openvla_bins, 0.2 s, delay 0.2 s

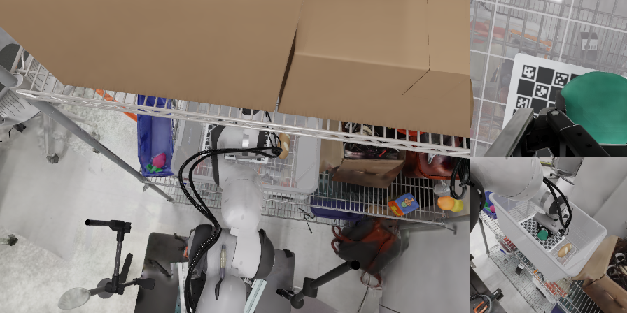R 56 -17 1306, 3 42 91, -100 9 -1, 59. Camera 1328, 0 -29 -96

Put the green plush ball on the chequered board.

124 126 137 130 127 125 56
